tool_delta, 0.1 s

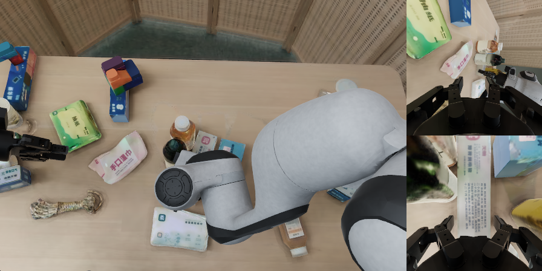R -15 866 190, 6 98 20, 95 0 -32, 79. L -345 759 260, 89 45 2, 45 -89 1, 45. Camera 895, 3 92 38, 100 -3 0

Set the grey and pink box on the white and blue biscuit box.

R494499509500498500501 L500500500
